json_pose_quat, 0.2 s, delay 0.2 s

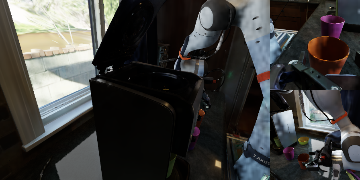R 246 -133 78, -14 96 -26, 99 15 1, 88. Camera 240 538 446, 41 -83 -39, -90 -44 0
{"arm": {"position": [0.246, -0.133, 0.078], "rotation": [0.457, -0.515, -0.604, -0.400], "gripper": 0.088}}

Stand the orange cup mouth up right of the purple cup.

{"arm": {"position": [0.246, -0.158, 0.180], "rotation": [0.462, -0.519, -0.602, -0.394]}}
